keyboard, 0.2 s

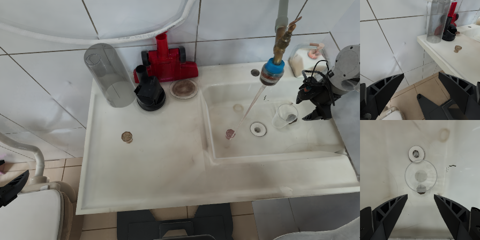R 434 620 342, -6 100 2, -10 -3 99, 60. L -443 535 116, 28 59 76, 94 0 -34, 90. Camera 629, 0 90 44, 100 0 0

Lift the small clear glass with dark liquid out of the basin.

R> f8 w1 k1 q5
